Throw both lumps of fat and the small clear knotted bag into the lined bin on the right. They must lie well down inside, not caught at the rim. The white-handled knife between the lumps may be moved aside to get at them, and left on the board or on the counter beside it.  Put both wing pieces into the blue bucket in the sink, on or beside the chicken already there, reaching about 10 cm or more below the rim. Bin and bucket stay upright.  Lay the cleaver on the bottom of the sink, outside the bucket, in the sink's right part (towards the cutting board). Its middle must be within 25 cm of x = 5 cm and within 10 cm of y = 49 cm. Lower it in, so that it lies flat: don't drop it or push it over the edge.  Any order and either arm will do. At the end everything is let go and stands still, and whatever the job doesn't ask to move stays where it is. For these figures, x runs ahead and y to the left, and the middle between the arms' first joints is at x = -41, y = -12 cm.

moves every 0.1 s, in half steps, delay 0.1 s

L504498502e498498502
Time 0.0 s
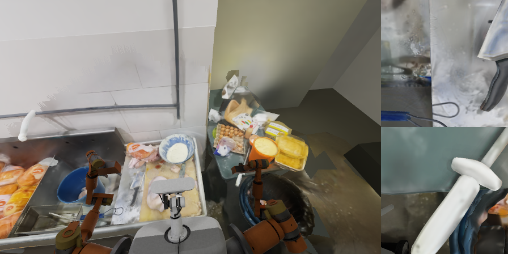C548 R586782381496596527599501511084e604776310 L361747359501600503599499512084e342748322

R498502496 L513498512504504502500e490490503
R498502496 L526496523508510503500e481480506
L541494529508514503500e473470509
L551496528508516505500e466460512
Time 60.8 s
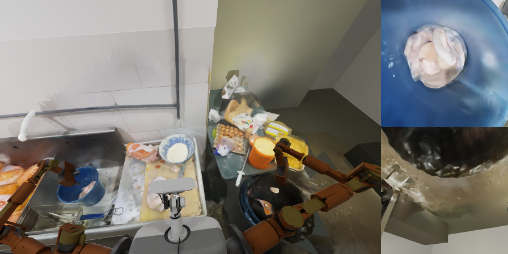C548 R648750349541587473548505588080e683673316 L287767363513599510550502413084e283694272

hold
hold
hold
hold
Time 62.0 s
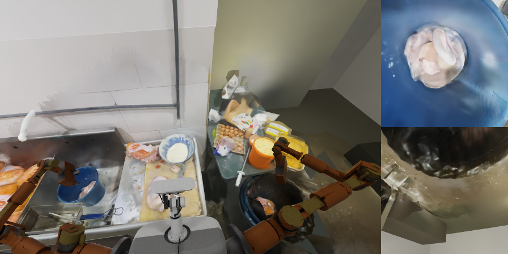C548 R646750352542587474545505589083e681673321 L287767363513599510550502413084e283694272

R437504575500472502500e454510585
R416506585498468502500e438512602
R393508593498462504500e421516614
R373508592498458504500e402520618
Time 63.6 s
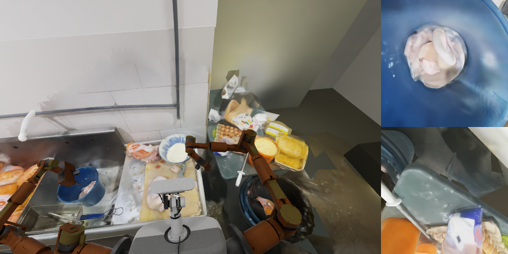C548 R515755379534593515429515569083e574690379 L287767363513599510550502413084e283694272

R385494427494470503500e393510470
R409494435496476504500e415506472
R437496453498484502500e438504477
R465498472498492500500e465504486
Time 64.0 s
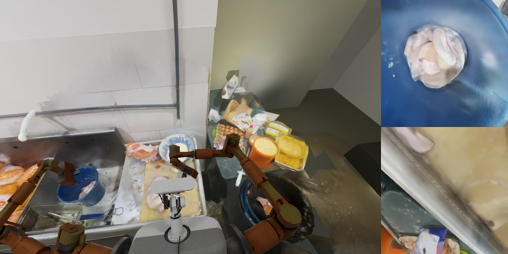C548 R492754365529594517416516552083e553692373 L287767363513599510550502413084e283694272

R487498488e487502494
hold
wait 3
R479508508502498502500e491506495
R428528528505492509500e462518480
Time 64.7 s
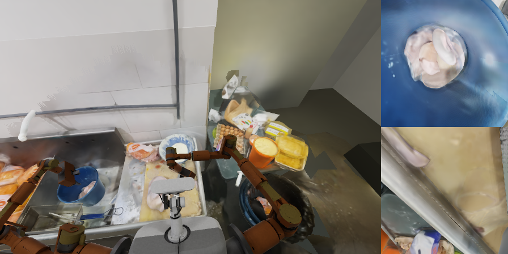C548 R488754363528594518415516550083e548694371 L287767363513599510550502413084e283694272

R382550551509486513500e434532462
R366562563513482510500e417540446
R380564561514480504500e414540438
R412554548514482500500e430532444
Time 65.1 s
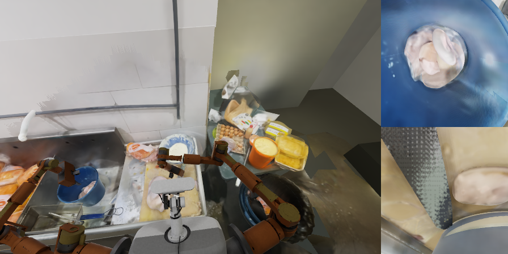C548 R465764375519594528409507541083e536699363 L287767363513599510550502413084e283694272

R451536527508488497500e454518461
R483514510504496498500e482506484
R494502499
hold
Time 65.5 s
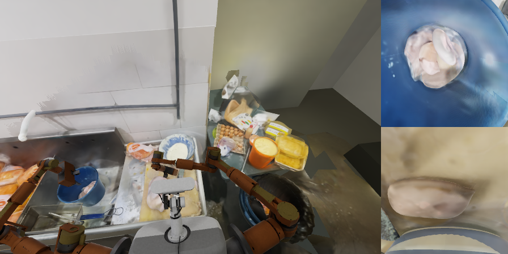C548 R455771380517592534406505534083e527703356 L287767363513599510550502413084e283694272

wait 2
R502508496492498501500
R505516494485496504500
R505518494485496504500
R504512496490496503500
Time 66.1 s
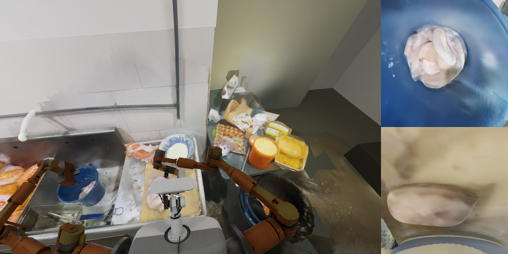C548 R456773379515595529405506532083e529705357 L287767363513599510550502413084e283694272

R504512500
R504516504
R502518504
R502518504
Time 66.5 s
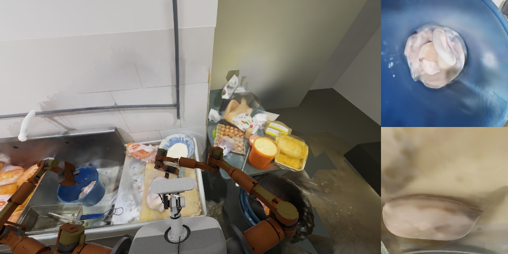C548 R456776379514596525405505530083e530706358 L287767363513599510550502413084e283694272

R504518504
R500500500
R500500500
R502506500
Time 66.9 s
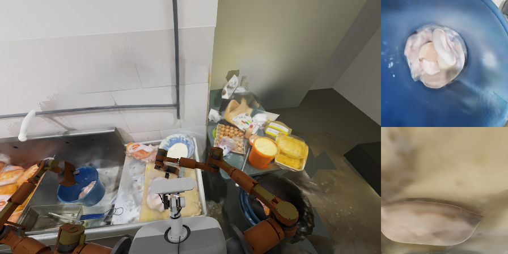C548 R456776379513596525405506529083e531707358 L287767363513599510550502413084e283694272

R502498500
hold
R500498500
hold
R500498500
hold
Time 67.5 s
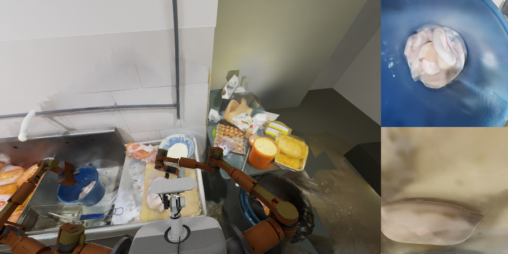C548 R456776379513596525405505530083e531707358 L287767363513599510550502413084e283694272

R508498503
R515498506
R515500508502498498500
R511500509
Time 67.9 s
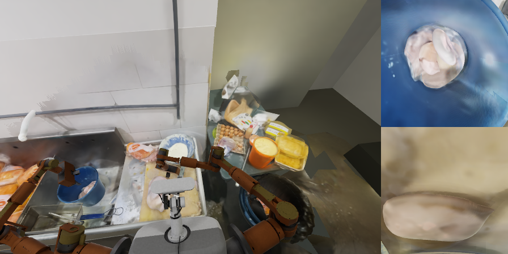C548 R458776381514596526405505530083e532707359 L287767363513599510550502413084e283694272

R507498511504500498500
R507500511
R505500511504500498500
R505500511
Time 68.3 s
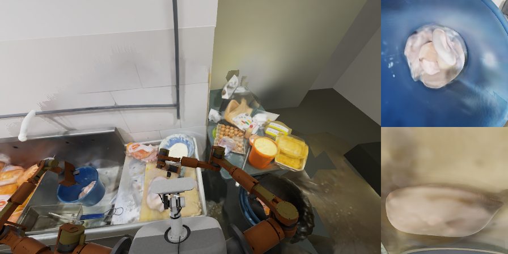C548 R459776382514595528405506530083e533707360 L287767363513599510550502413084e283694272

R505500509
R504500504502500500500
R504500504
R503500506502500498500
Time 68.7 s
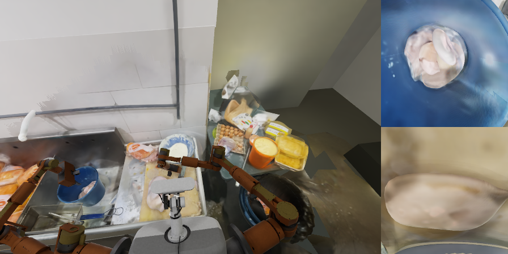C548 R460776384515594530405506530083e534707360 L287767363513599510550502413084e283694272

R501498506
R501500506504498498500
R501500506
R502500504
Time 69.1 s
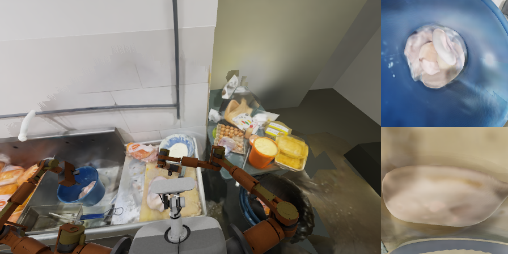C548 R461776385516594532405506530083e534706360 L287767363513599510550502413084e283694272

R502500504
R503500506502500498500
R503500506
R502500504
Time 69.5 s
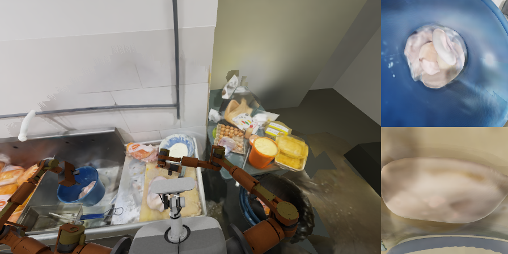C548 R461776386516593533405506530083e534706360 L287767363513599510550502413084e283694272

R502500504502500500500
R502500504
hold
R502502502502500500495
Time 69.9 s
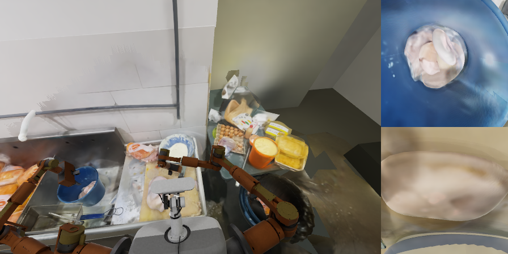C548 R461776387516593533405506530083e534706361 L287767363513599510550502413084e283694272

R502504502502500500495
R500502502500500500492
R500500502500500500492
R500500502500500500492
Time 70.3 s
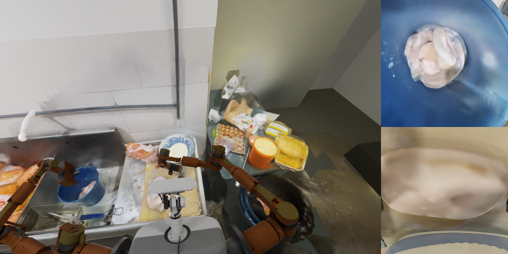C548 R462776387516593534405506530075e534706361 L287767363513599510550502413084e283694272

R500502500500500500492
R500502500500500500492
R498500500500500500495
R498500500500500500495
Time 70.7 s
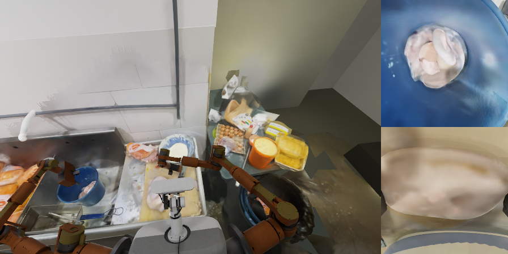C548 R462776387517593534405506530072e534706361 L287767363513599510550502413084e283694272

R500500500500500500506
hold
R496490496
R493480489
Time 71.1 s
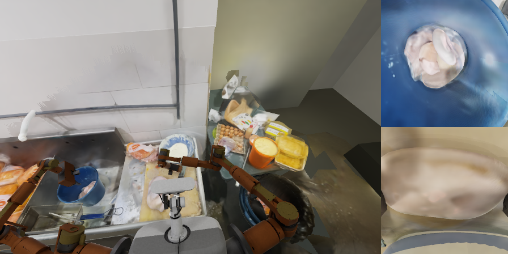C548 R462776387517593534405506530072e535706361 L287767363513599510550502413084e283694272

R505460474500500504500
R516440464499502510500
R535434458498502516500
R553436456498502520500
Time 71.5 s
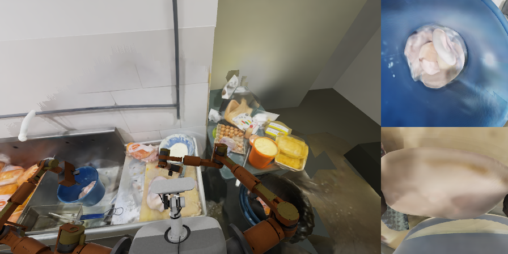C548 R464767381512593533405501530072e539704364 L287767363513599510550502413084e283694272

R561436457498502522500
R563436457495502524500
R557442460496502522500
R550448463498502518500
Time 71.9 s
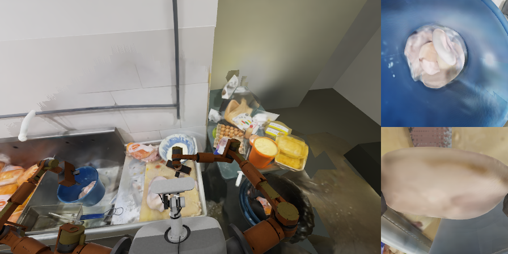C548 R476752371497595531406486532072e556704372 L287767363513599510550502413084e283694272

R537466478499502512500
R522478484499500508500
R511490493
hold
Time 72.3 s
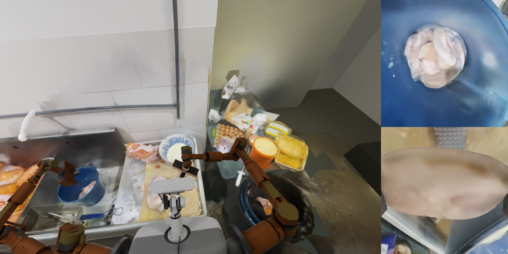C548 R483745366489595530408479533072e564704375 L287767363513599510550502413084e283694272

hold
hold
R508502505500502498500e506498503
R532508522500508496500e525494507
R564514541501516494500e553490514
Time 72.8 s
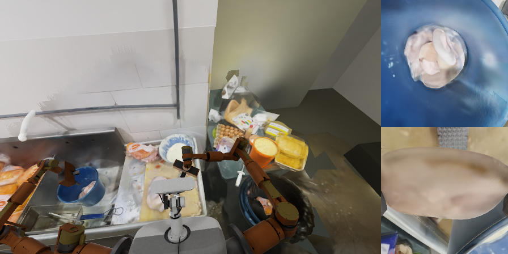C548 R485745367490595530409479535072e567704376 L287767363513599510550502413084e283694272

R596518559501522490500e579482517
R627520569501530488500e603476518
R658518576502538486500e625470514
R683516573502542484500e640462504
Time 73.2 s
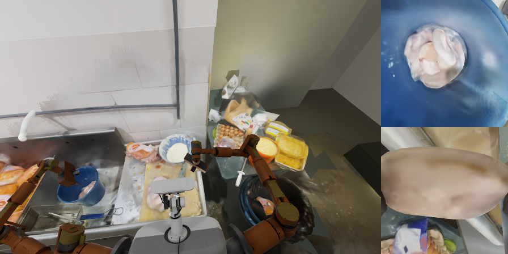C548 R508749380503595531416485552072e585700378 L287767363513599510550502413084e283694272

R708514564500548484500e658458492
R726508548500552484500e668454477
R736504529500556484500e672452459
R741500505498560486500e672452439
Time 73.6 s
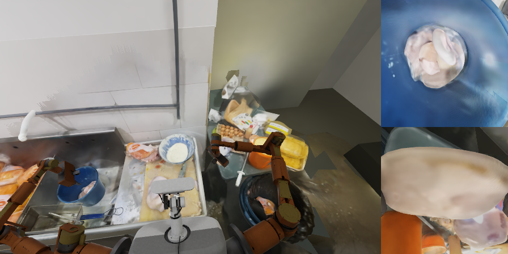C548 R552752392525593526439494579072e618691375 L287767363513599510550502413084e283694272

R738496479495560487500e666452420
R728492455495560487500e658454405
R713492433495562489500e643460391
R689492415495558491500e626464383
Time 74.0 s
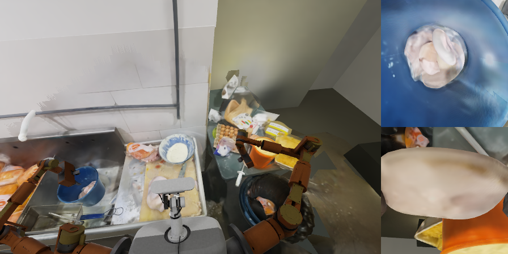C548 R602752386542591508480501598072e652681358 L287767363513599510550502413084e283694272

R664492402495554493500e608470379
R639494395494552495500e592476380
R614496396494548495500e573482385
R589498407494540497500e558486398
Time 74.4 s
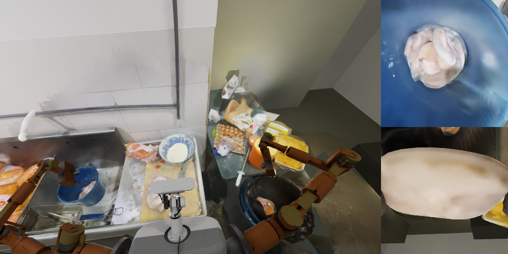C548 R635750365545588486520505598072e674675334 L287767363513599510550502413084e283694272

R563498423496532500500e542490416
R541498440498522500500e527494437
R522500466498512500500e514498465
R507500489e505500489
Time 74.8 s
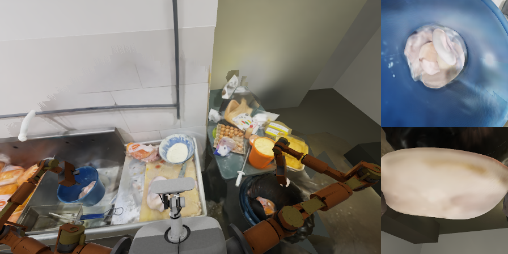C548 R648750350541587474540508591072e683673318 L287767363513599510550502413084e283694272

hold
hold
hold
hold
R500500500500500500514
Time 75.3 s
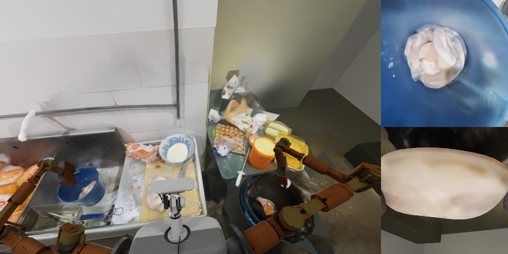C548 R648750349541587473541508591072e683673316 L287767363513599510550502413084e283694272

R500500500500500500512
hold
hold
hold
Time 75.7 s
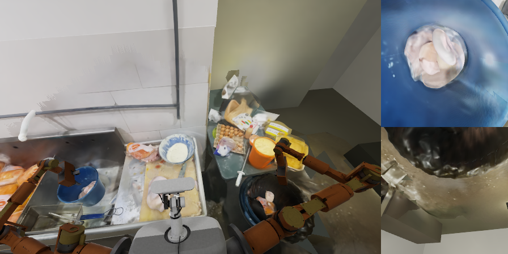C548 R648750349541587473541508591083e683673316 L287767363513599510550502413084e283694272

hold
hold
hold
hold
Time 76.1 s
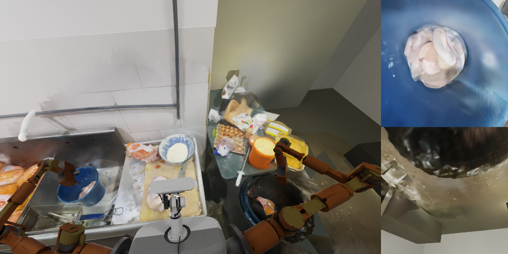C548 R648750349541587473541508591083e683673316 L287767363513599510550502413084e283694272

hold
R497500506e498500504
R484504520504500500500e492502521
R463506540508500501500e481504542
R443508558510502501500e471504565
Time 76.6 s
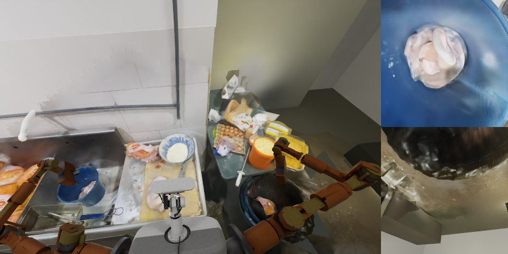C548 R646750352541588475542506591083e681673320 L287767363513599510550502413084e283694272

R423510574514502502500e456506584
R402510588518500504500e443504598
R379510591517500506500e428504607
R357508593519502506500e409504614
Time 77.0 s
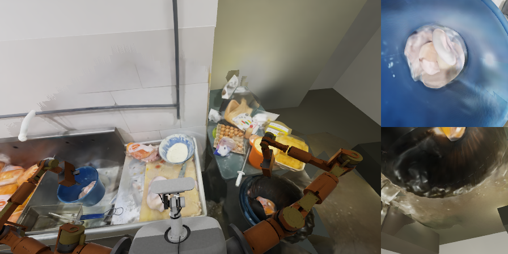C548 R628753368539591484544497590083e671674338 L287767363513599510550502413084e283694272

R337508588521502508500e392502617
R320506578521502510500e377500611
R299502566519502512500e357498607
R285500548519502512500e342496597
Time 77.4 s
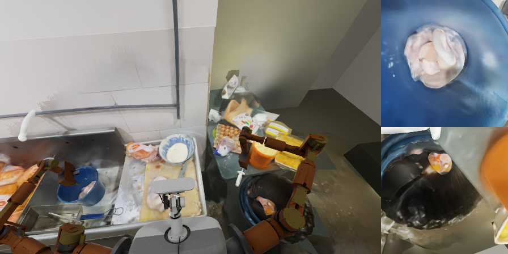C548 R592754386532595497548486587083e647674361 L287767363513599510550502413084e283694272

R275498529519502514500e334494582
R272494508516502516500e328492563
R276492487514504518500e326490545
R279490465512504517500e326488529
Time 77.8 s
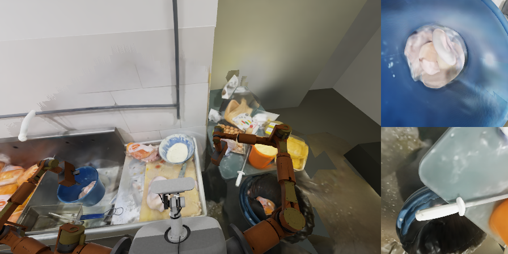C548 R544753391521597509554481582083e612673377 L287767363513599510550502413084e283694272

R290490448510504517500e330488511
R302490431508502517500e337488496
R320490421506502517500e349488485
R338492415504502515500e364490475
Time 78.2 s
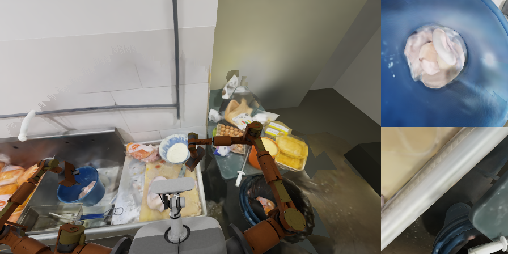C548 R500751379508599515560483578083e577671379 L287767363513599510550502413084e283694272

R363492414503502512500e379492470
R388494421503502510500e401492469
R413496432501500508500e423494471
R439496449499500506500e446496478
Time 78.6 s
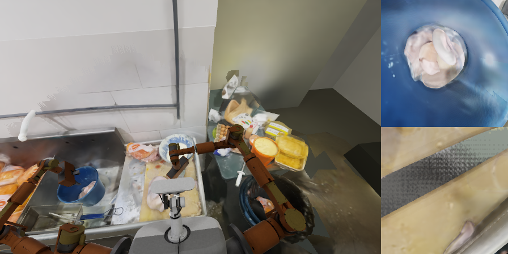C548 R473749362500599517563487576083e554669374 L287767363513599510550502413084e283694272

R465498470e469498486
R487498488e489498495
hold
hold
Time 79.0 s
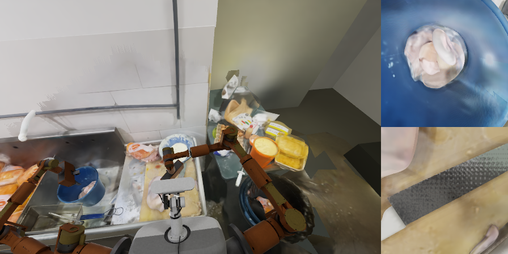C548 R466749357498599517564488576083e547668371 L287767363513599510550502413084e283694272

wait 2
R485502504502500504500e496506500
R448504516503502510500e481522494
R406508530506504519500e461542486
R375512540507506523500e446560476
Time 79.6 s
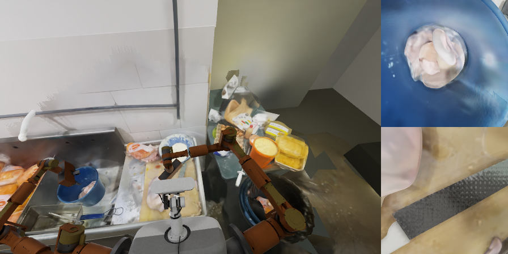C548 R459749360493598519566490575083e544672370 L287767363513599510550502413084e283694272

R363520551507510523500e436572465
R371532554508512521500e432580456
R391548554506514517500e435580450
R414564547505514511500e438576445
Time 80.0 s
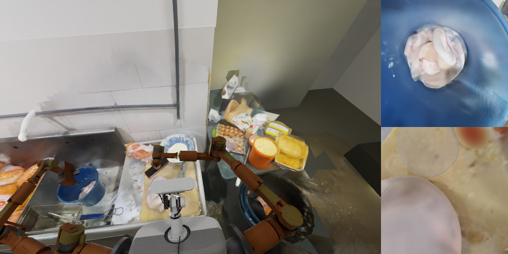C548 R431754372478594526573498569083e531686362 L287767363513599510550502413084e283694272

R443574540504514502500e446568444
R465574522502510498500e455556449
R483566508500506498500e470542460
R494542503500504498500e485524476
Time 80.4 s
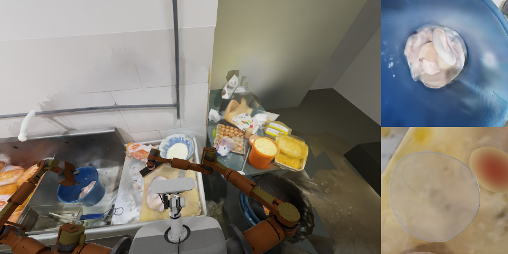C548 R420769380479593530578498562083e520699351 L287767363513599510550502413084e283694272

R498516500e493508489
R500504498
hold
hold
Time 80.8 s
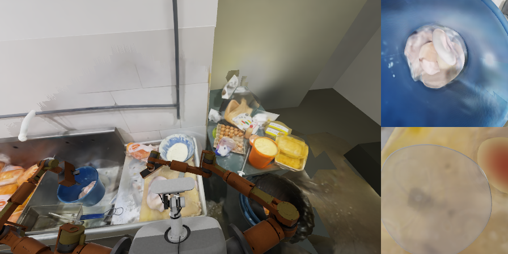C548 R420774380480593530579497561083e518702348 L287767363513599510550502413084e283694272

hold
R498506502500502500500
R496512504500504500500
R496512502500504500500
R498510502
R498510504
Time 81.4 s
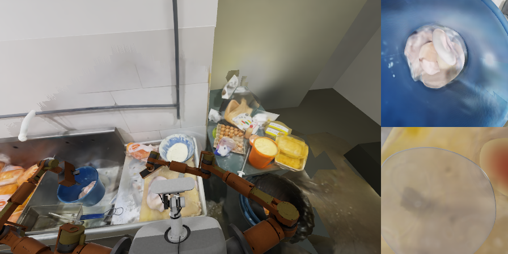C548 R419775380481593531581497559083e517702347 L287767363513599510550502413084e283694272

R498510504
R498508502
R498506502
R500506502
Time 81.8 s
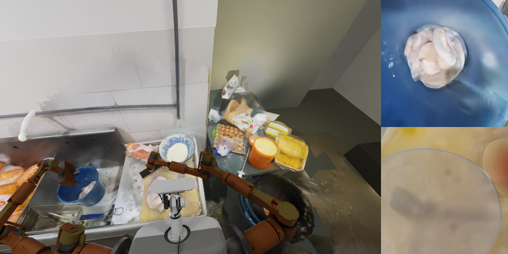C548 R419777381481593531581497559083e516703346 L287767363513599510550502413084e283694272

R500506500
R500506502
R498506502
R498504502
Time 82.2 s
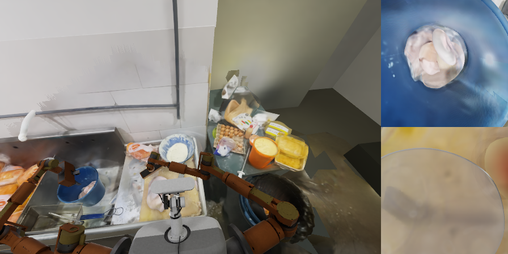C548 R419778382481593531581497559083e516703345 L287767363513599510550502413084e283694272

R498504502
R500506500e497512494
R500504502e499512494
R498506500
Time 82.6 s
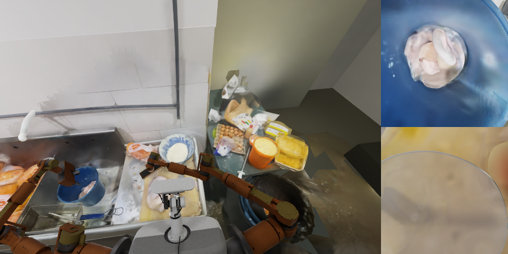C548 R418778382481593532580496559083e515704344 L287767363513599510550502413084e283694272

R498506500
R500500500
hold
hold
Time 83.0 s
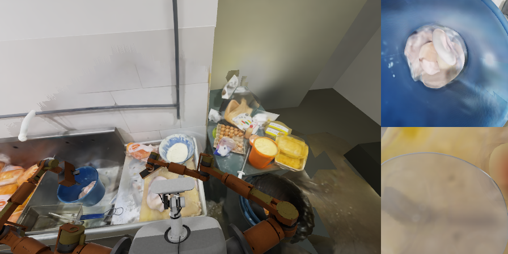C548 R418778382481593532580496559083e515704344 L287767363513599510550502413084e283694272

R500498498
R502498498
R502498500
hold
R500502500500500500495
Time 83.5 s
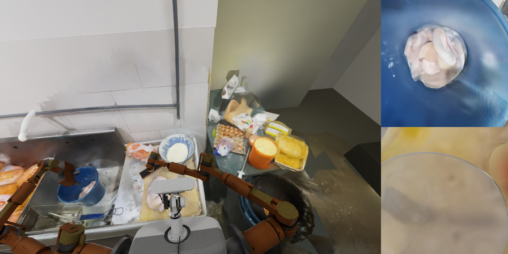C548 R418778382480593531580497560083e515704345 L287767363513599510550502413084e283694272

R500502500500500500495
R500502500500502500492
R500502500500502500492
R500500498500500500492
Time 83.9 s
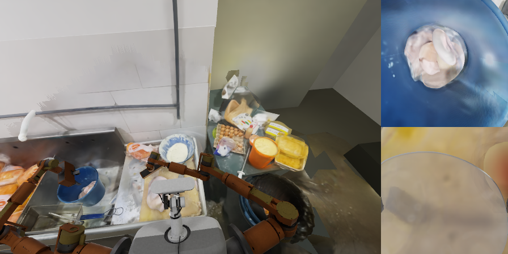C548 R418778382481593532581496559076e515704345 L287767363513599510550502413084e283694272

R500500500500500500495
R500500500500500500495
R500502498498500500506
R500488500
